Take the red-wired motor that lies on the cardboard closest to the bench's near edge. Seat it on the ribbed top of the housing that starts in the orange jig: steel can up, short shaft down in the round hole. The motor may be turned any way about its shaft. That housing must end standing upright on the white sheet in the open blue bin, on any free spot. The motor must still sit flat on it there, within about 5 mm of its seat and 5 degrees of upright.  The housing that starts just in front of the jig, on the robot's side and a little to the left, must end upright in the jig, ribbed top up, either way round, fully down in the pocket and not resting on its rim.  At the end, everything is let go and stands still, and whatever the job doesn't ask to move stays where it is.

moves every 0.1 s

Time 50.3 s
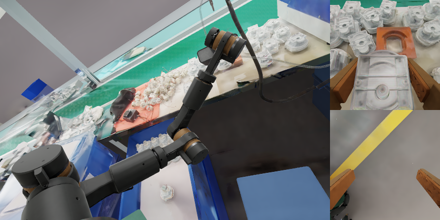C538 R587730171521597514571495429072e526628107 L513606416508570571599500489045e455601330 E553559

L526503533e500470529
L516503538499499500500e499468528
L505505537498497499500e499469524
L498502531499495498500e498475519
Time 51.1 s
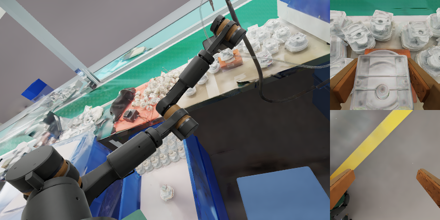C538 R587730171521597514571495429072e526628107 L518609434506572569600498493045e454586344 E553559

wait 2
L503504502e501497501
L506514506e502495501
L505516507e502495501
L502508504e501497501
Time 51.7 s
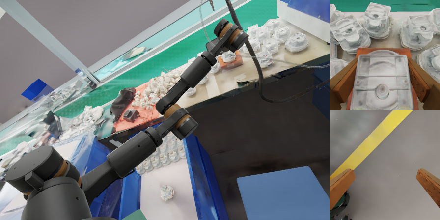C538 R587730171521597514571495429072e526628107 L521613436507572569600498492045e455585344 E553559

hold
hold
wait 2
L500501500499500500500e500499501
L501505500e499498502
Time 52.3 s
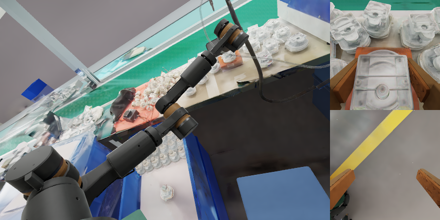C538 R587730171521597514571495429072e526628107 L521614436507572569600498492045e455584344 E553559

L502505501499500499500e498499502
L501503500e499500501
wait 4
L499501500e498502500
L497503499501500500500e495504501
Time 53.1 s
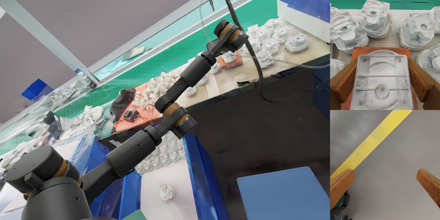C538 R587730171521597514571495429072e526628107 L521615436507572569600497493045e454584345 E553559

L497503499e494504502
L498502500e498501501
hold
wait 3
L499500500e500500500
